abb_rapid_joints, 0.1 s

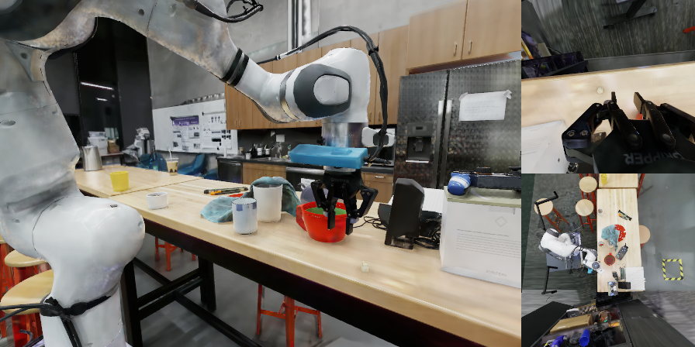R joints 8 -18 -52 -128 -14 116 -20, 334 -355 90, 0 3 -100, 27 96 3, 38. Camera -186 -469 288, 85 50 -16, 50 -87 -4
MoveAbsJ [8.5,-17.8,-52.1,-128.0,-13.7,116.2,-20.5], vmax, fine, tool0;
g_MoveTo 37.9;

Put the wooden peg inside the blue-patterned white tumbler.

MoveAbsJ [9.1,-9.1,-57.2,-123.8,-8.0,119.7,-29.8], vmax, fine, tool0;
g_MoveTo 37.4;
